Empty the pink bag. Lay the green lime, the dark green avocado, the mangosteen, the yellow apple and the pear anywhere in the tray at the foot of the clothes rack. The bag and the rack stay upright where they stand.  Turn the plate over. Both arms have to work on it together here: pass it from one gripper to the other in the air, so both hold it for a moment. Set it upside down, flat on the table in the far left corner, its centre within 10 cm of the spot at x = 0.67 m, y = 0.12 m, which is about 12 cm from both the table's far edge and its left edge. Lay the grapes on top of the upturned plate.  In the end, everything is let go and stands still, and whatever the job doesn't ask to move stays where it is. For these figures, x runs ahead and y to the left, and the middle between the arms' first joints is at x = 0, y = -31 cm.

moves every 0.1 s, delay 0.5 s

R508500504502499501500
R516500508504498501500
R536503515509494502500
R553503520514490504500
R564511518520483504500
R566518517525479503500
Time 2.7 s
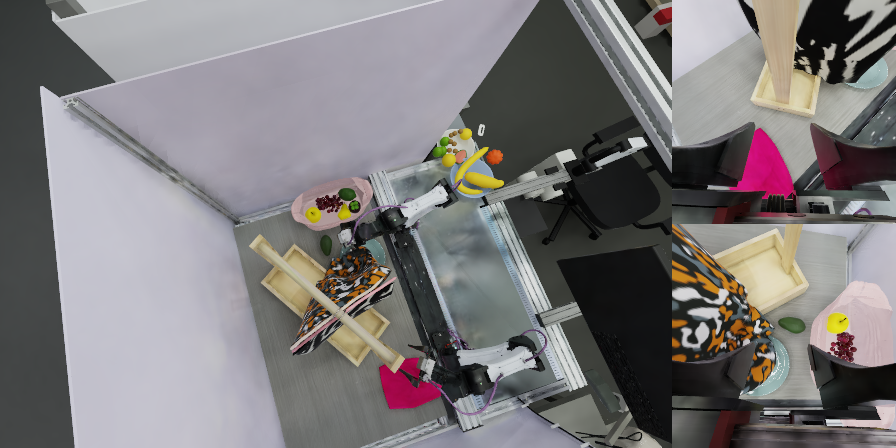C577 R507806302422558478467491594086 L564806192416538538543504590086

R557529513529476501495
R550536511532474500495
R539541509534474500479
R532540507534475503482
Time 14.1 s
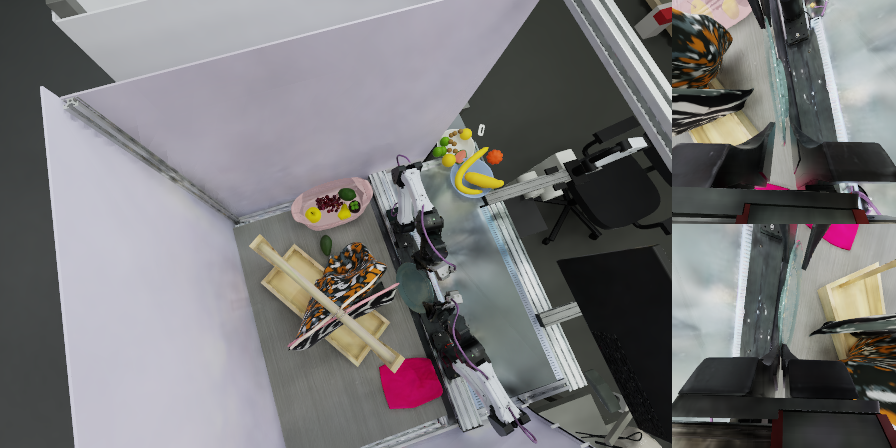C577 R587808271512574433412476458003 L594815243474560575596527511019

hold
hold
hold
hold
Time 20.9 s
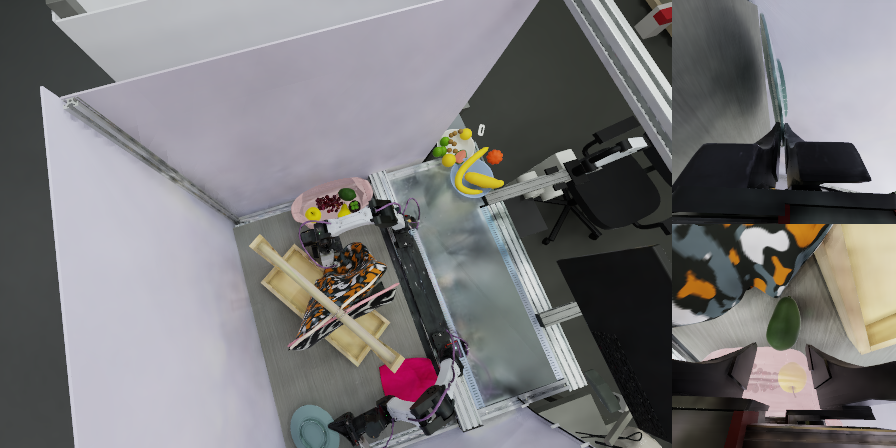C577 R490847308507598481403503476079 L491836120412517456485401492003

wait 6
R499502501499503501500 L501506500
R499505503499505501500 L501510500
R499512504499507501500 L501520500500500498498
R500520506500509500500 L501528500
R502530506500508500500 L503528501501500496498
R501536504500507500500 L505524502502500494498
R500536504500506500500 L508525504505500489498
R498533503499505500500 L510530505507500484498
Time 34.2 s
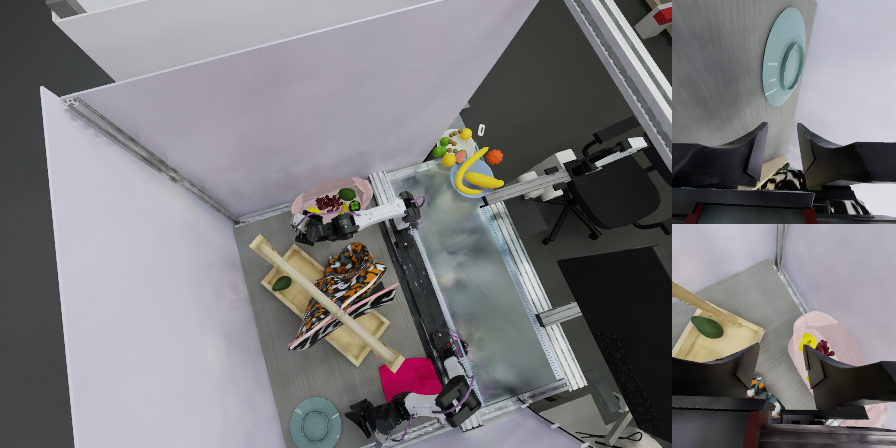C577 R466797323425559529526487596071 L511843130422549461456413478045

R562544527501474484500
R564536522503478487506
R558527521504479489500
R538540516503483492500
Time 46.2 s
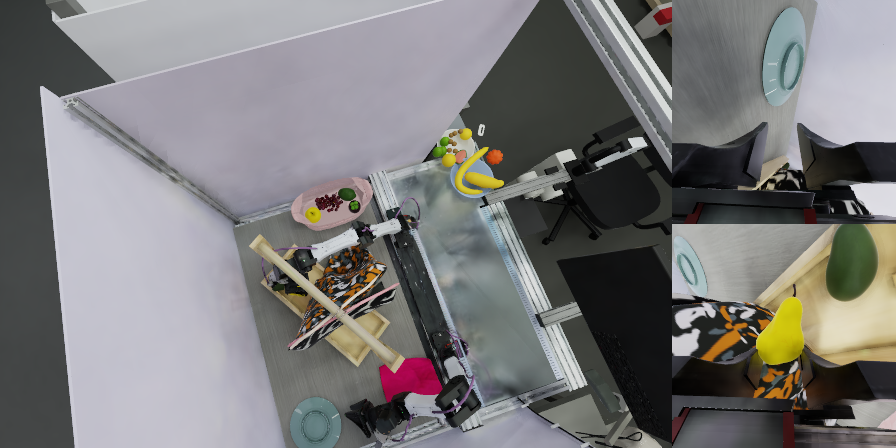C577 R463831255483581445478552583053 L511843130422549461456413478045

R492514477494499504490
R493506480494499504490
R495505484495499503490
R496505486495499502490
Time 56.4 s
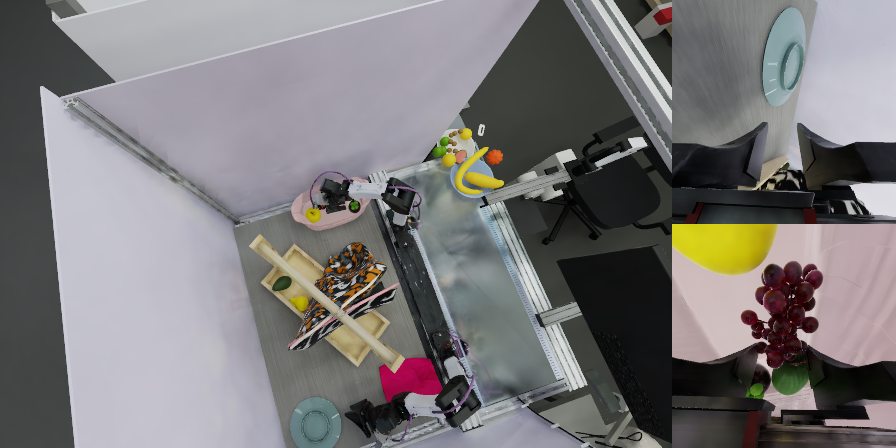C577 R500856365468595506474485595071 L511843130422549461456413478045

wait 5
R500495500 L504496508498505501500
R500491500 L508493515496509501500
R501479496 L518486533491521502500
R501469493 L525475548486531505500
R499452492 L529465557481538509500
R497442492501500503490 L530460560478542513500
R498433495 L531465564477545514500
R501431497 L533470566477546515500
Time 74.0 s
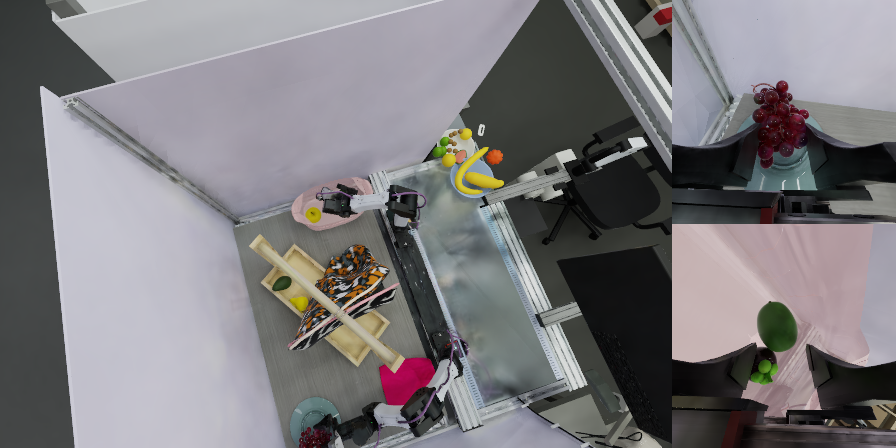C577 R517849371496574567538439570081 L478839112406505466466488593065

R489505498497498505500 L503517506501501497521
R492505498497498504500 L503517505502501497520
R492505498497498504500 L502518505502501496500
R494504498497499503500 L501516504502501496500
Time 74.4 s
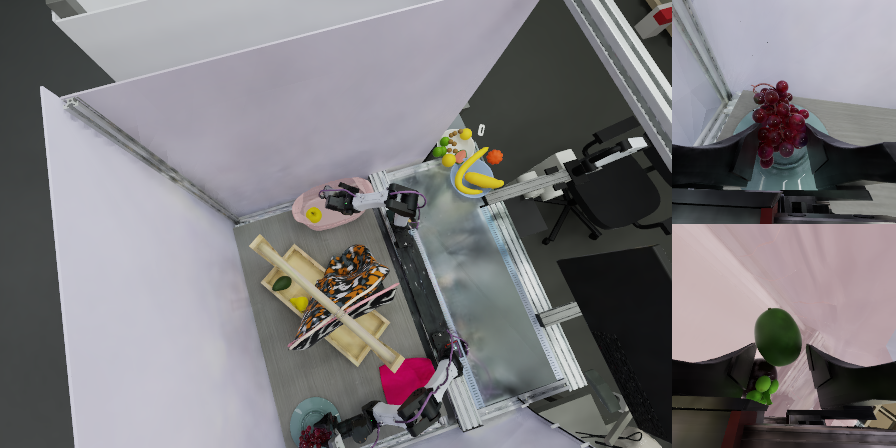C577 R518854374494575566538441571081 L478841112406504466466488593065

R496503499 L501512504502501497500
R497502499 L500508504502501497500
R499501500 L505504505
L510502506
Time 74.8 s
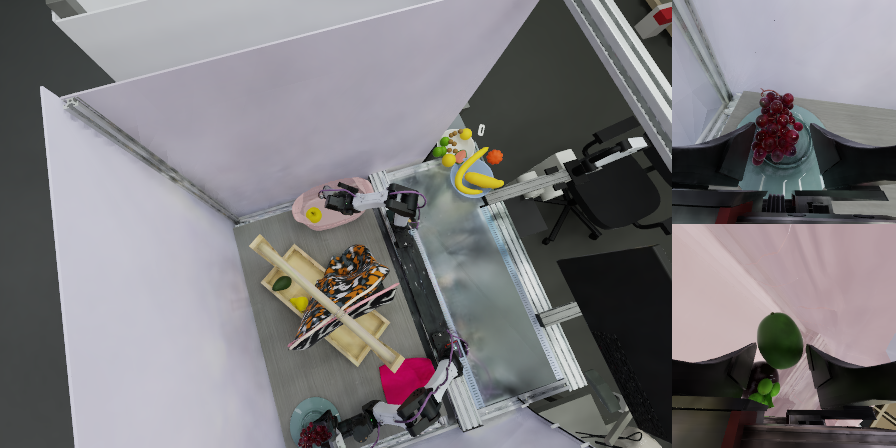C577 R517854374491575565538442572081 L478842112406503466466488593085

R500500500500500499460 L522497510
R500500500500500499460 L532492513502501497500
R500501499500500499467 L540483514502500497500
R500500499500500500471 L541475513
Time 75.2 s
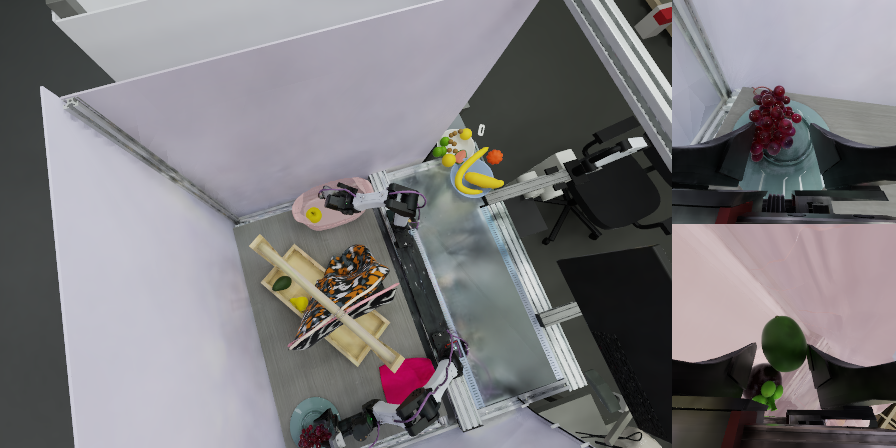C577 R516855374489577563539445574081 L478844113406504466466488593085

R500500499500500500472 L540461511
R500500500500500500472 L538445508
L530439503499500504500
L523443500498499505500
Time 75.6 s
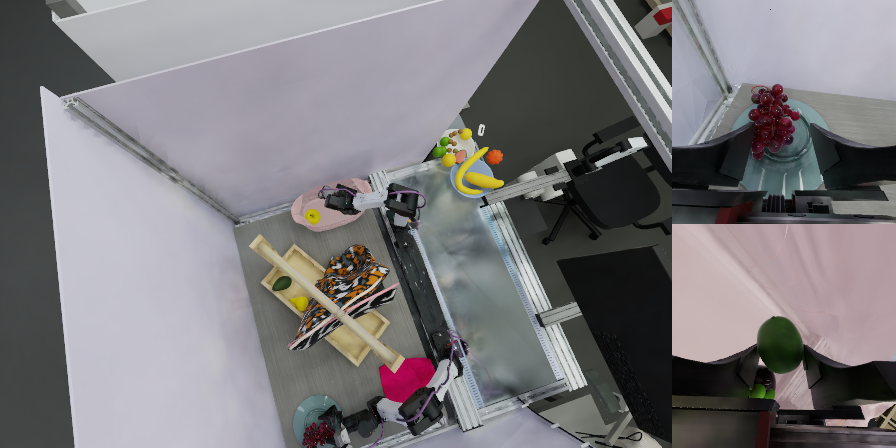C577 R516855374489576563539445574065 L485844117406505467467489594085

L514463497499499503500
L510484497
L507494496
L506493495
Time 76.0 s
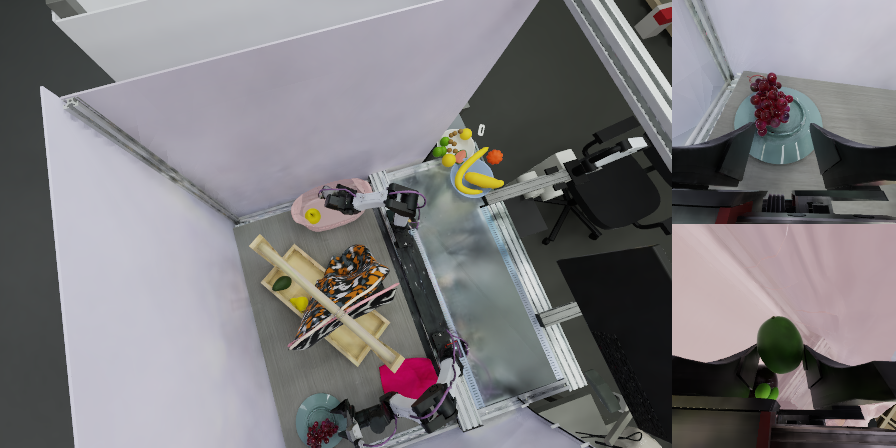C577 R516855374489576563539445574065 L497839123406510468467488594085

L505489494
L504487494
L503486495
L502486497
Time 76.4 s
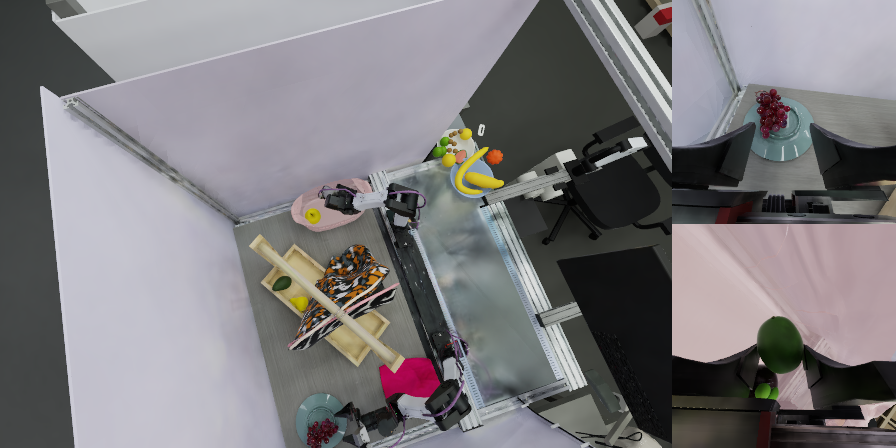C577 R516855374489576563539445574065 L500829124406506468467489594085

L500490499
L499496500
hold
hold
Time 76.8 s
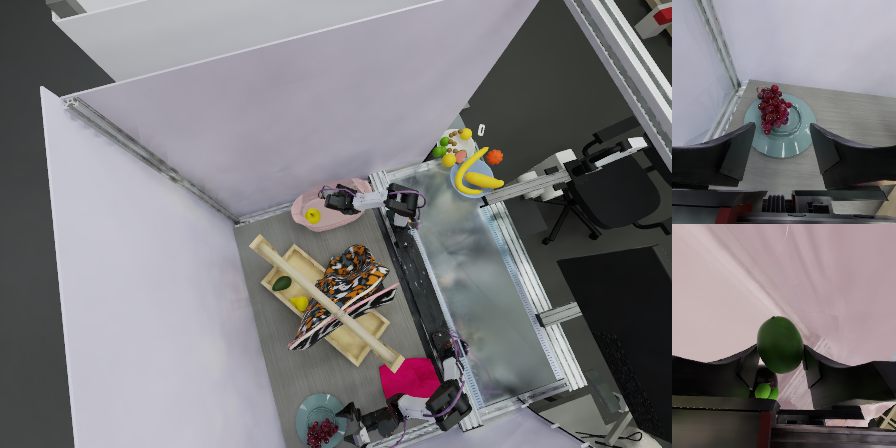C577 R516855374489576563539445574065 L501830123406508467466488593085

hold
R500496500
R500491499
R495481495
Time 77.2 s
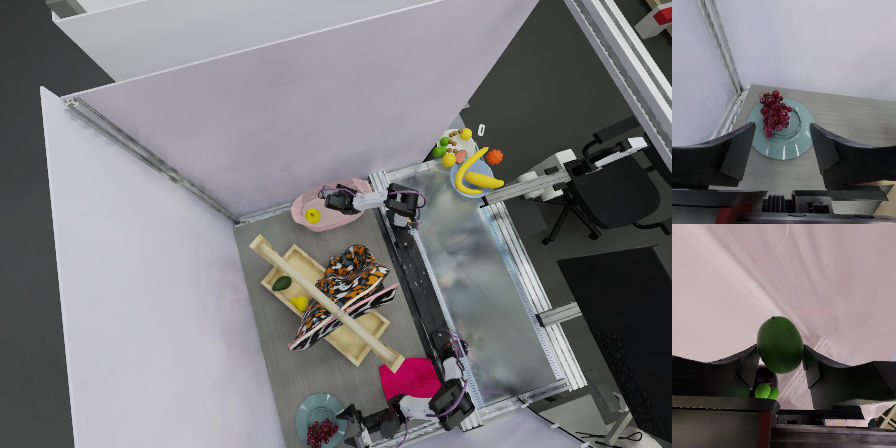C577 R516855374489576563539445574065 L502827123406506467466488593085

R491471490
R485457485
R482448480
R489436484
R499428490
R508418496502503498490
R513410498502502498490
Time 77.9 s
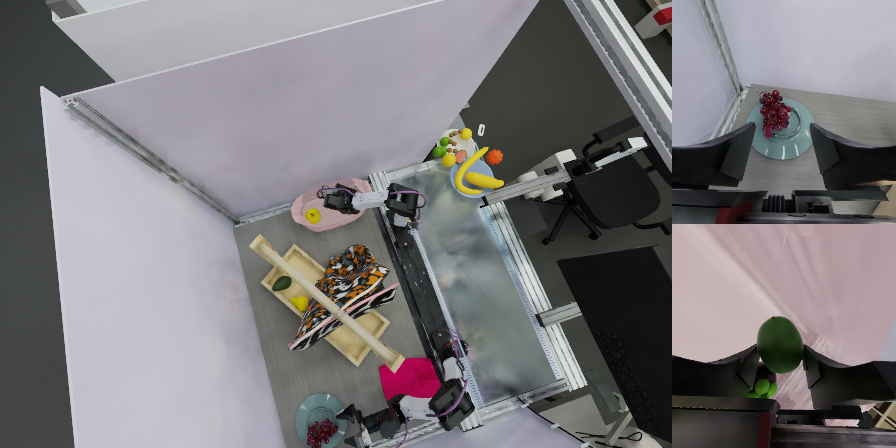C577 R514852373490577563538445574065 L502827123406506467466488593085

R507417486502496499490
R501430475502491500490
R490462455501482502490
R479486442499476504490
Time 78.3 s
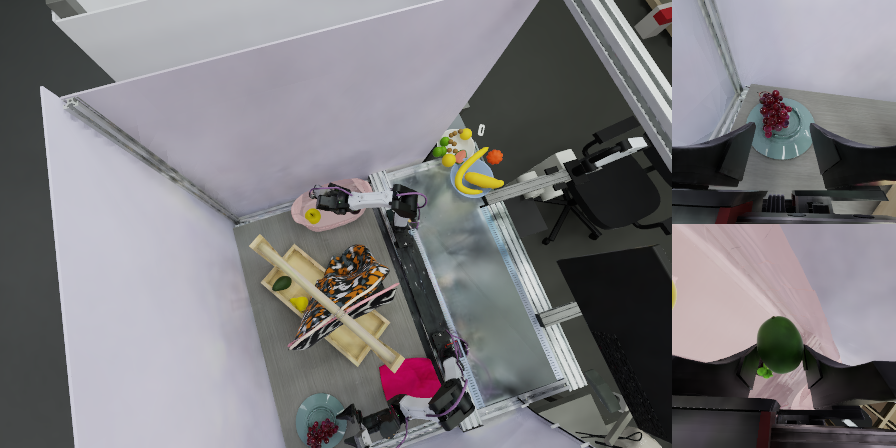C577 R506836369487578562538447575065 L502827123406506467466488593085

R470494435498471508490
R462492432497469512490
R456486431496468515490
R453480429495467518490
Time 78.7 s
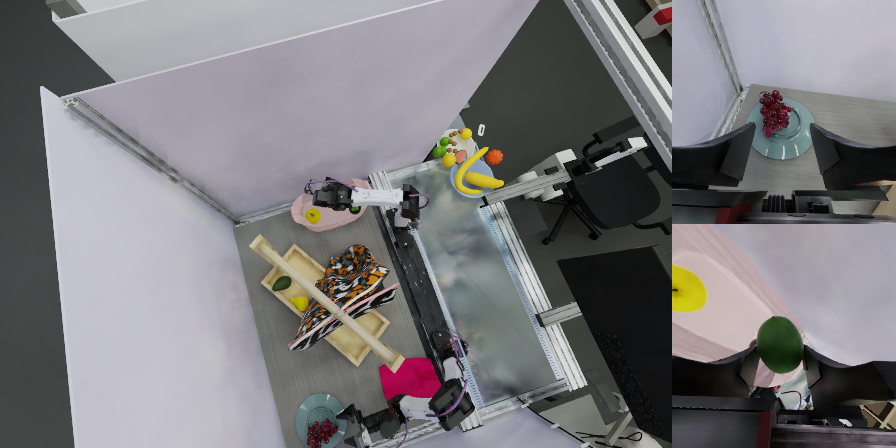C577 R502814364481577561536448577065 L502826123406506467466488593085

R452483428495466518490
R451487426495466518490
R452500426495467516490
R452513426496468514490
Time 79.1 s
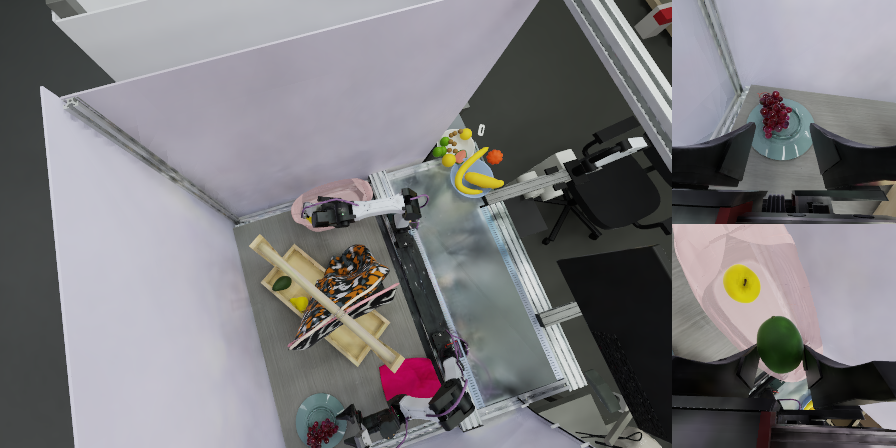C577 R492814344462578551514451586065 L501826123406506467466488593085

R453528427497469513490
R454533427497469513490
R455532431496470515490
R454528433494471517490
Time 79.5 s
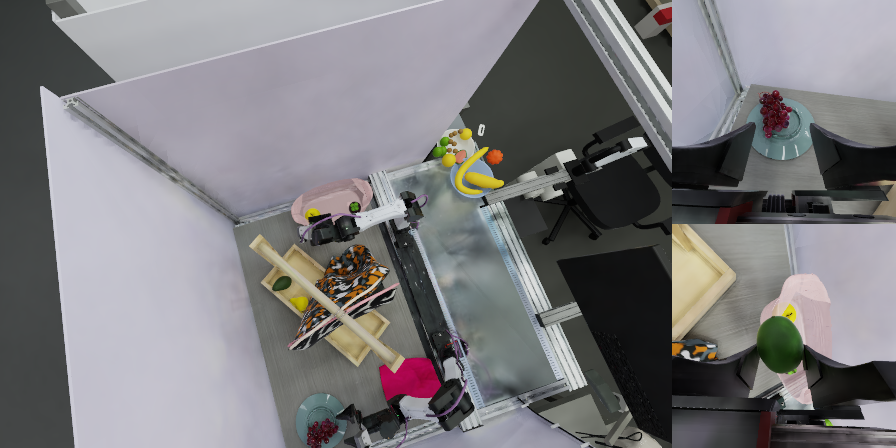C577 R479812322439573530492456589065 L501827123406506467466488593085

R455531447494478517490
R457536458495483515490
R462536471495489513490
R466534479496493511490
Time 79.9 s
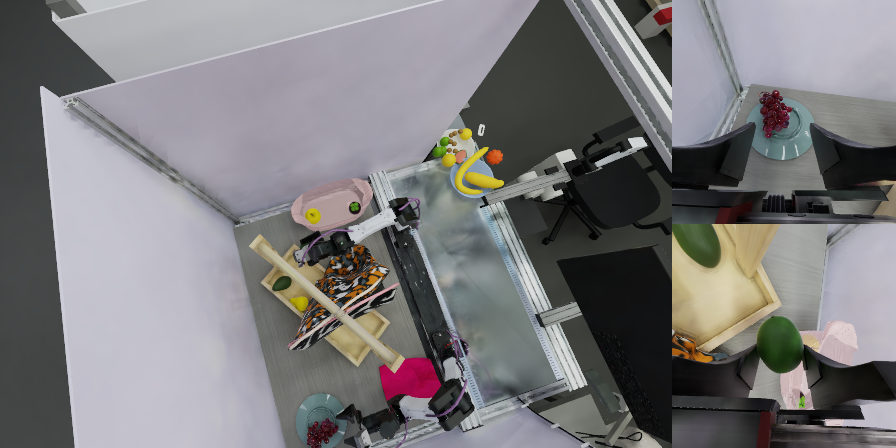C577 R468825302430570509468457584065 L501827123406506467466488593085

R475523486496496509490
R483521491497497505490
R489507493497498505490
R489490493497498507490
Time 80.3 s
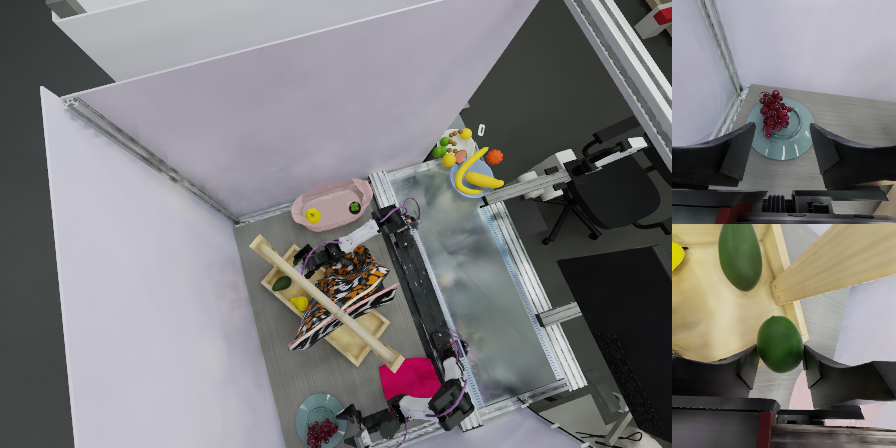C577 R457841289425566493455456578065 L501827123406506467466488593085

R492490495497499506490
R493490496498499505490
R493490496498499505490
R494491496498499505490
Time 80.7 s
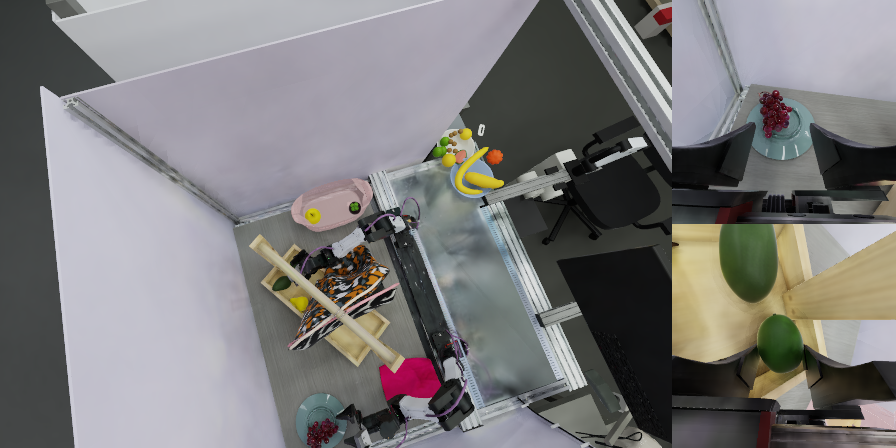C577 R452853286423564489453456576065 L501827123406506467466488593085

R494491497498499504490
R496494498499499503490
R499496499
R500497500
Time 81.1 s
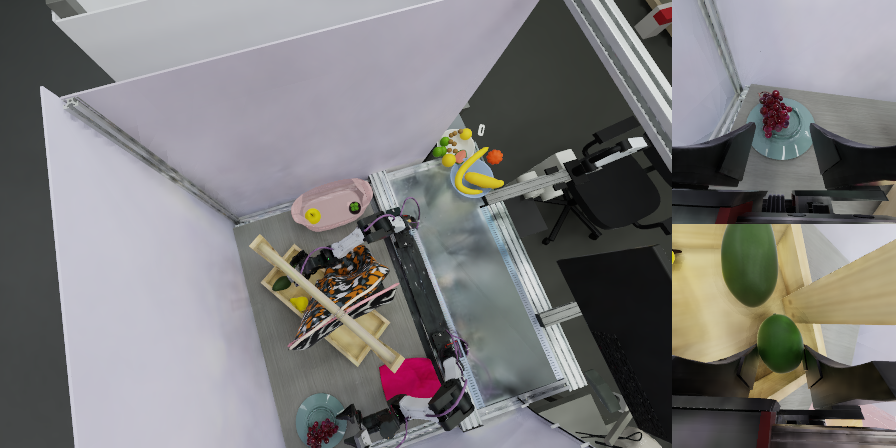C577 R451853285422562489453456577065 L501827123406506467466488593085

hold
hold
hold
hold
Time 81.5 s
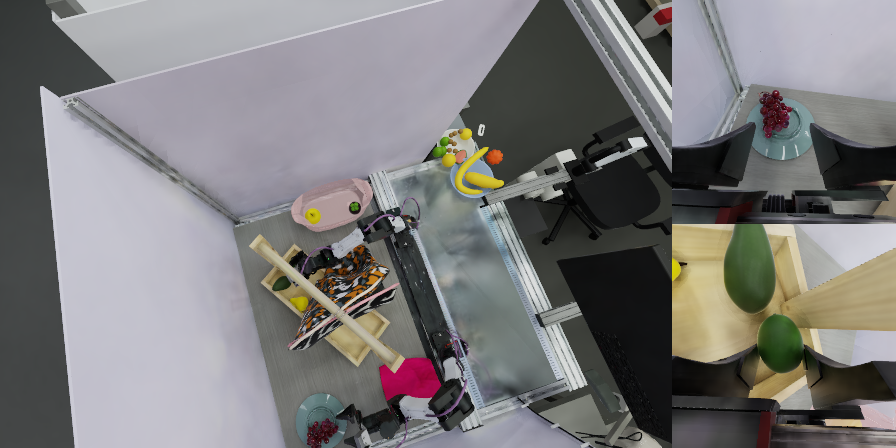C577 R449851284420559487454456577065 L501827123406506467466488593085

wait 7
R500499500500500500514
R500498500500500500513
R500498500500500500512
hold
hold
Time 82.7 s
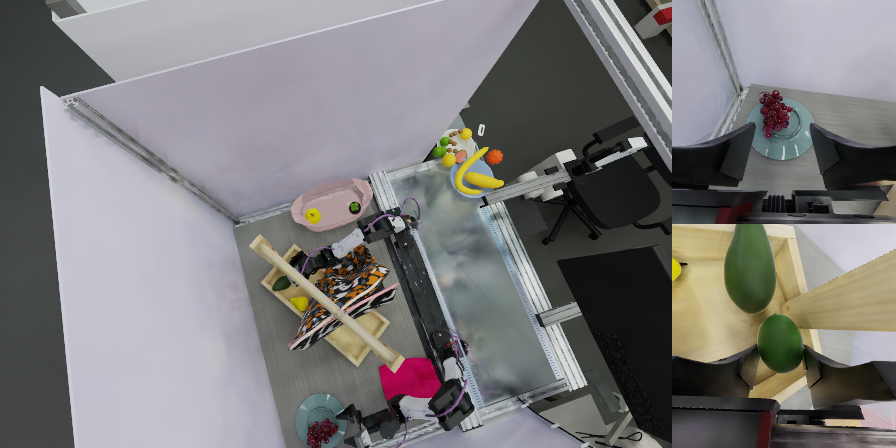C577 R449851284420559487454455577065 L501827123406506467466488593085

hold
hold
R503493500
R505487501
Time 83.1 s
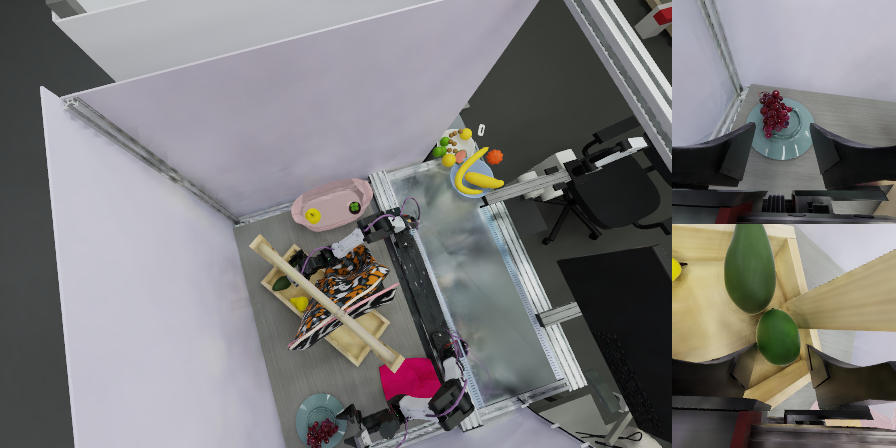C577 R449851284420559487454455577077 L501827123406506467466488593085

R511471502
R517458504
R524447510500502498500
R528443515501503495500
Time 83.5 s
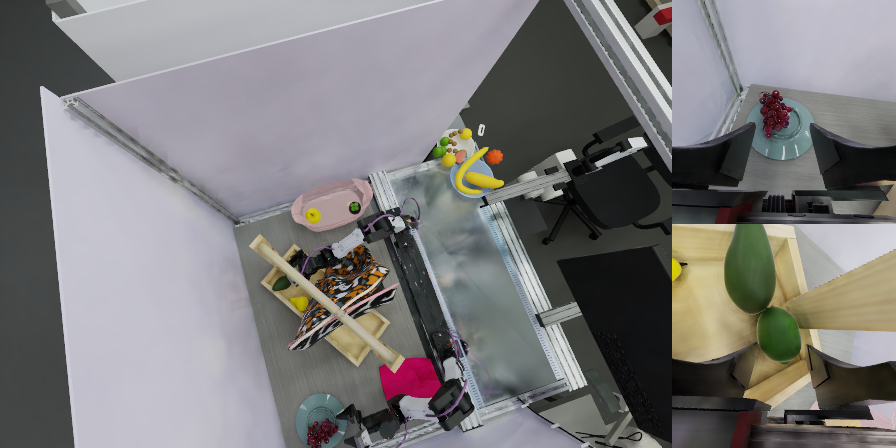C577 R449851284420559487454455577077 L501827123406506467466488593085

R534455529502507488500
R536466541502512482500
R538476554502517477500
R541483564502521473500
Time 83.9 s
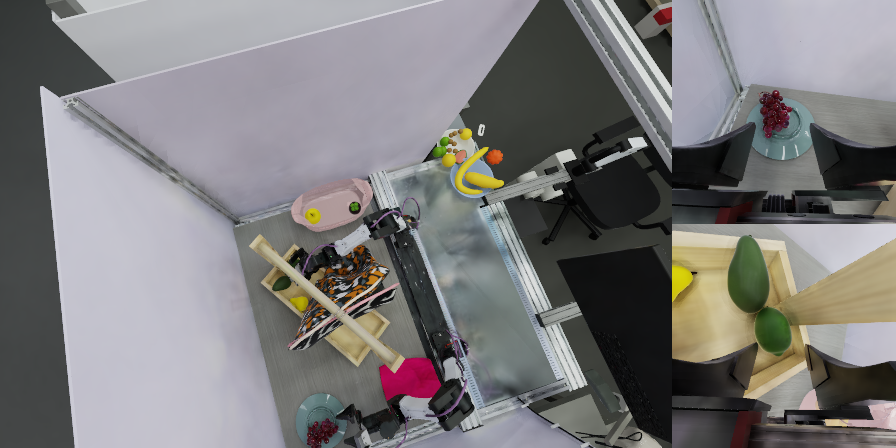C577 R452841285419558486455455577077 L501827123406506467466488593085

R547490569501523471500
R552493568501524469500
R558498566498525468500
R561500562496526466500
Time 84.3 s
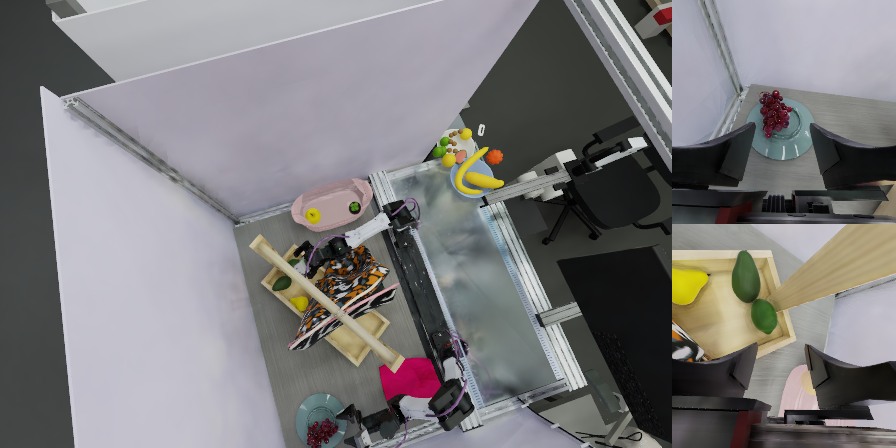C577 R460823291422562489455458579077 L501827123406506467466488593085

R567504558492528466500
R571505553490529465500
R575508548487530465500
R576508544486530466500
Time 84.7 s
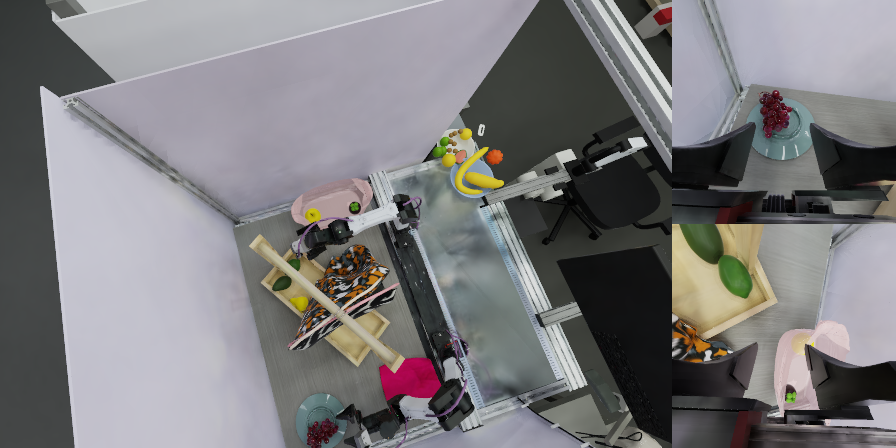C577 R471816312438578505465466587077 L501827123406506467466488593085

R576508540485529468500
R576506537486527470500
R570509532487523473500
R567513528488519475500
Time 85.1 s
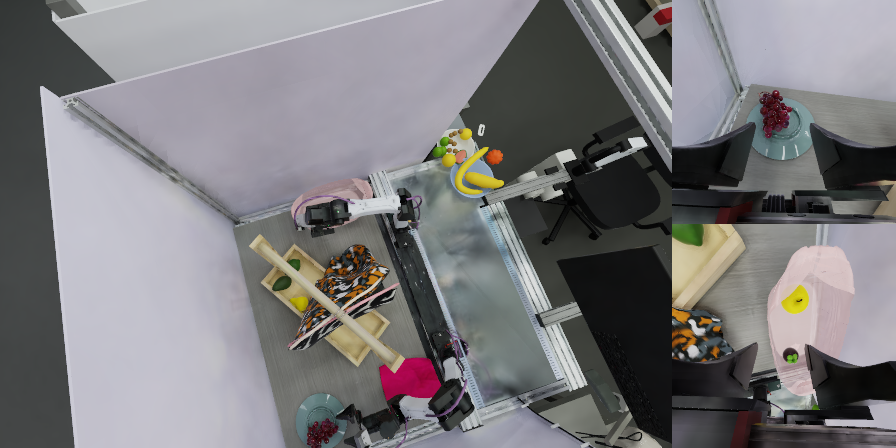C577 R487815333463592513484480597077 L501827123406506467466488593085

R553536516489512475500
R539555506489506476500
R523566498491501480500
R508570497492499486500
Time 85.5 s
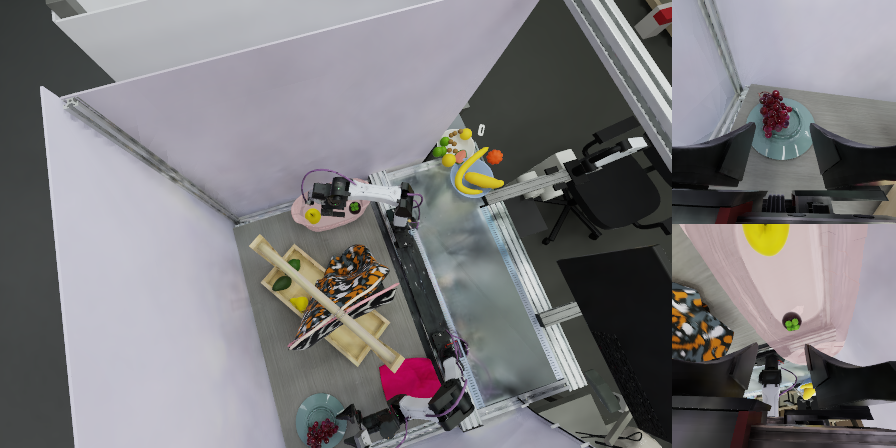C577 R508816349491599508511493599077 L501827123406506467466488593085

R499559500495499492500
R496546501497499496500
R496528500498499497500
R499517499498500497500
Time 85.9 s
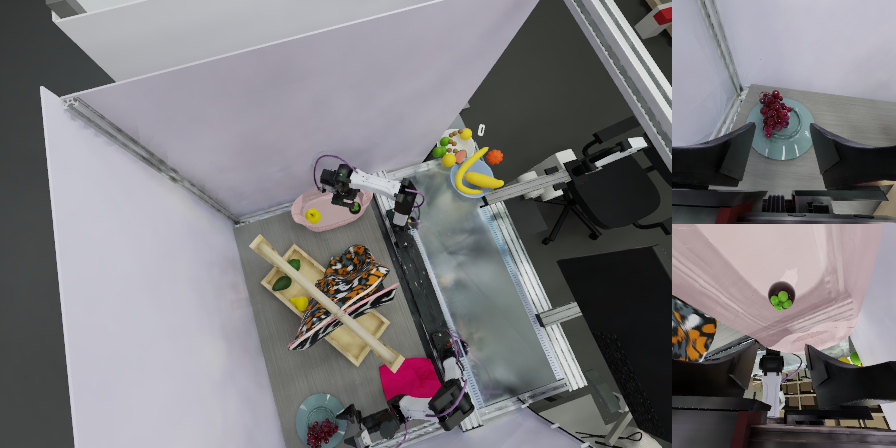C577 R524825356512599499526498597077 L501827123406506467466488593085

R502512498497500495500
R506511497497500493500
R507511496497500493500
R508510496497500492500
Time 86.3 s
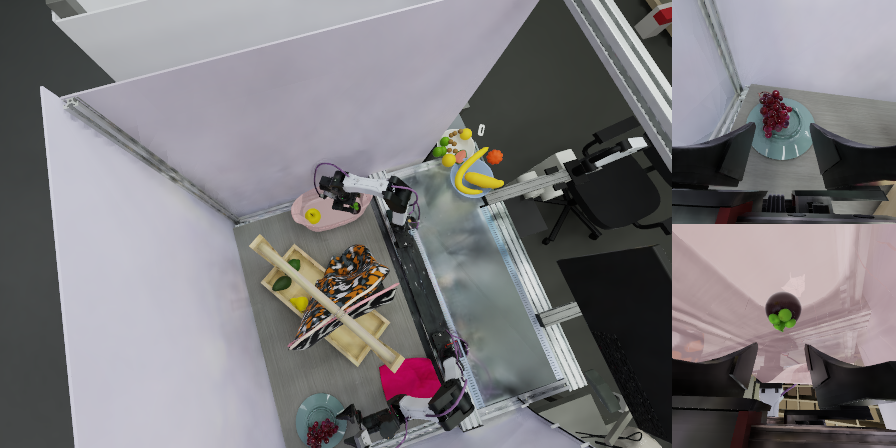C577 R525841356518598495525500597077 L501827123406506467466488593085

R508509497497500493500
R506505497498500495500
R505501498498500497500
R504498498
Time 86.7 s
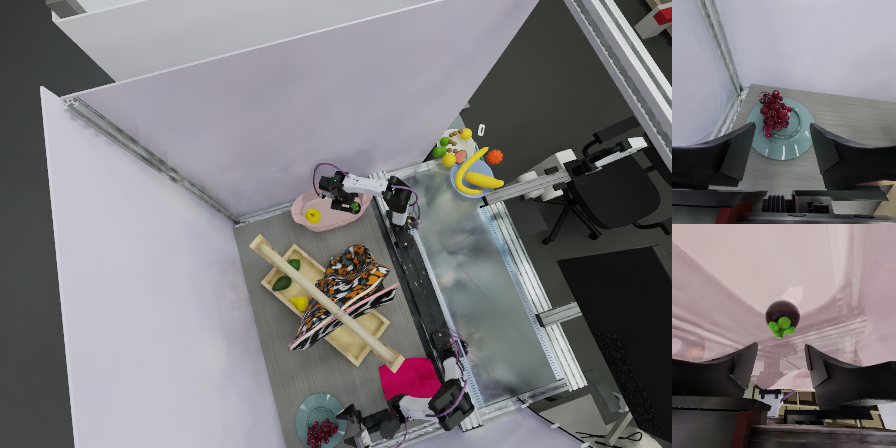C577 R523842356515599496525500597077 L501827123406506467466488593085

R504498498
R503498498
R502499499
hold
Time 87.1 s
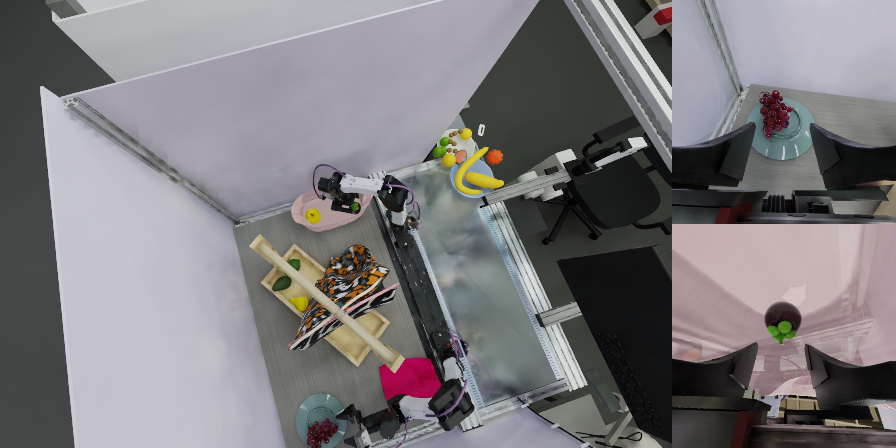C577 R524845356520598494525501597077 L501827123406506467466488593085

hold
hold
hold
R498500501500500498500
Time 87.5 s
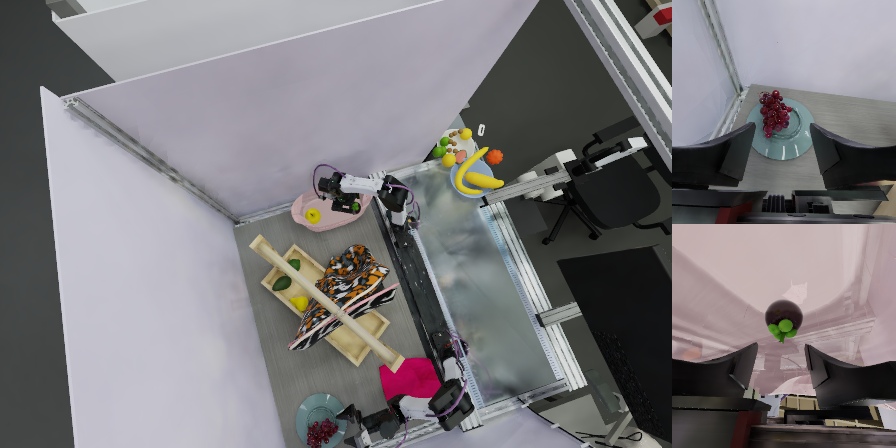C577 R525845355521598493525501597077 L501827123406506467466488593085

R496499501499500495500
R493501502499500492500
R489501504499500492500
R491507504500501494500
R496513501500501495500
R502521499
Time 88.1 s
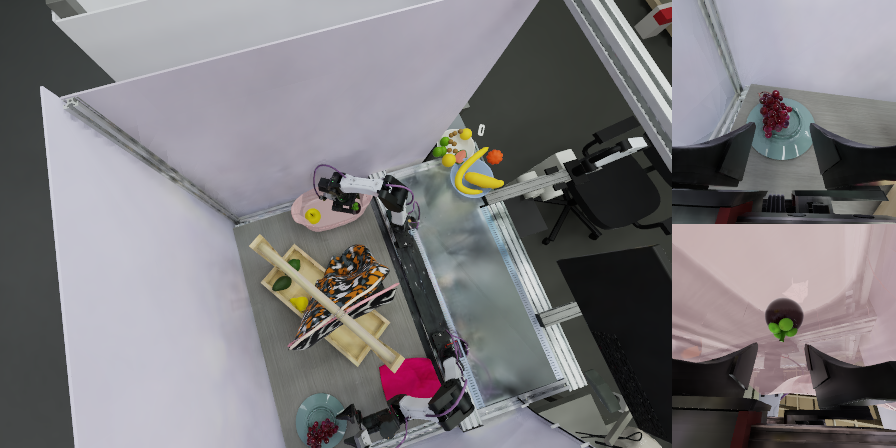C577 R526845355523597492525502597077 L501827123406506467466488593085

R505529499
R506531499
R503531500503500502500
R496522503503500504500
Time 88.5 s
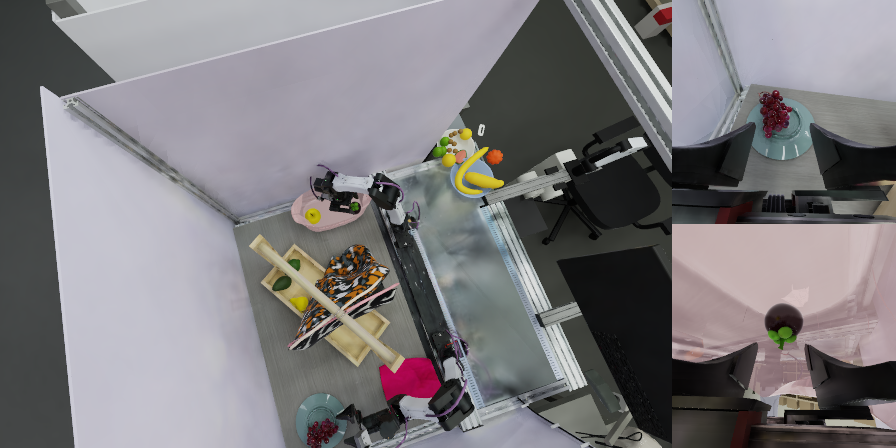C577 R524848356531595489525503597077 L501827123406506467466488593085

R493514504504500504500
R493508504504500504500
R494505504503501503500
R496504503503501502500
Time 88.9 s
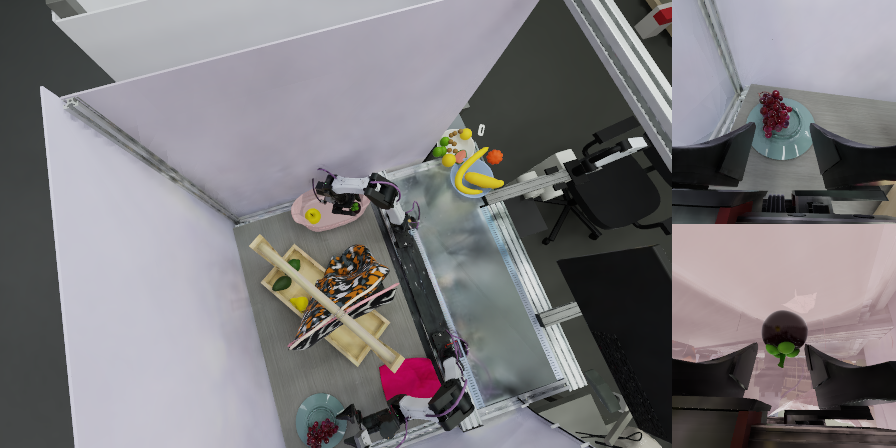C577 R528854354536593487525504597077 L501827123406506467466488593085

R496503503503501502500
R497503502502500501460
R498502502502500501460
R500501501501500500465
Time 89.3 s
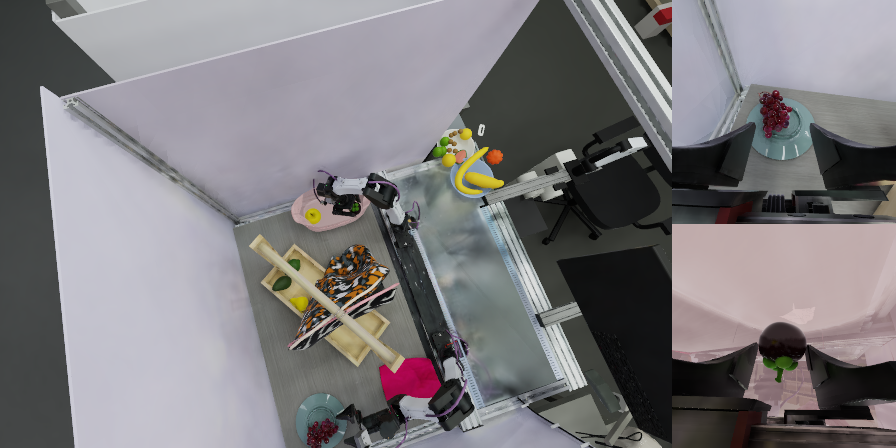C577 R528858354534593488525504597077 L501827123406506467466488593085

R500501501501500500467
R500501501501500500467
R500501501501500500467
hold
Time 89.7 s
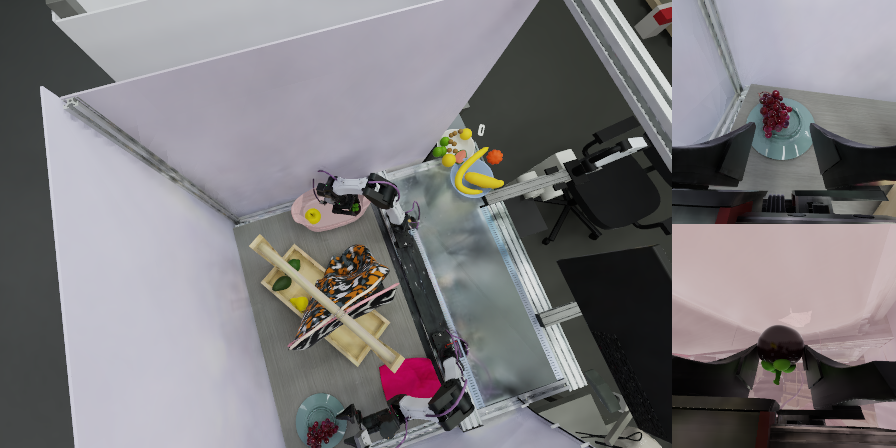C577 R527858355532594489525503597065 L501827123406506467466488593085

hold
hold
hold
R499496500
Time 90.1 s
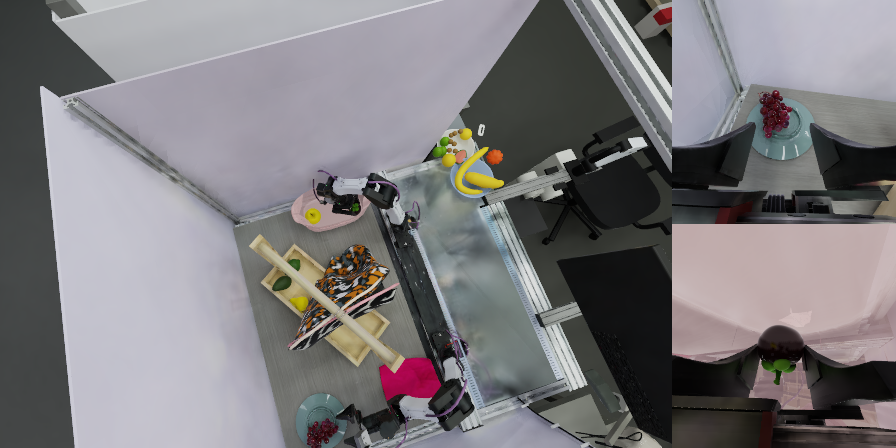C577 R527858355532594489526503597064 L501827123406506467466488593085

R499492500
R492482498
R486473496
R476459492
R471450488
R481439487498501499490
R494432487497502497490
R507421489499503505490
R511411491501502514490
